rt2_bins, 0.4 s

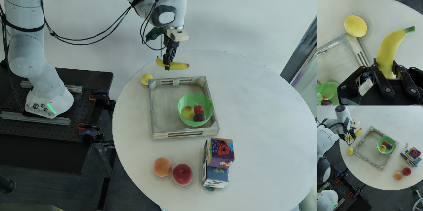R 512 222 72, -6 -22 -97, 24 94 -22, 36. Camera 558 -606 872, -7 58 -81, 99 11 0

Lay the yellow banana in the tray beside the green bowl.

0 128 108 155 128 128 110 255
